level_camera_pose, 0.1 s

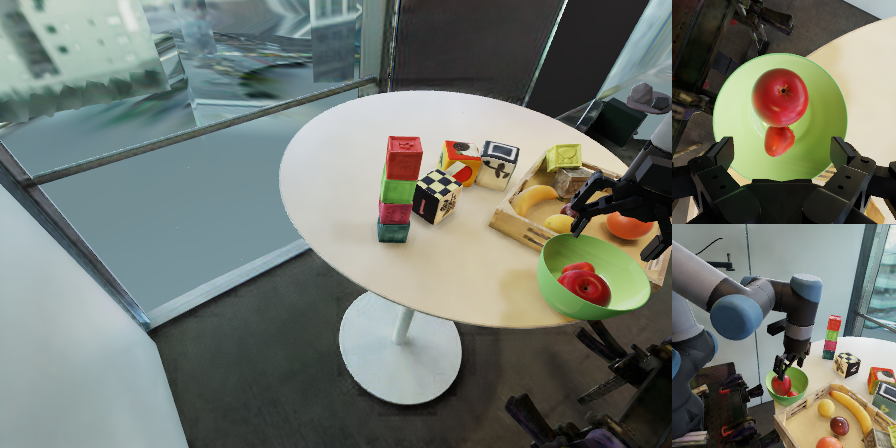R 418 376 324, -7 99 -11, -86 0 51, 85. Camera 507, 0 72 70, 100 0 0
R604594331493599489414500551085

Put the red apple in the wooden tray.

R602594326493599487412500548085
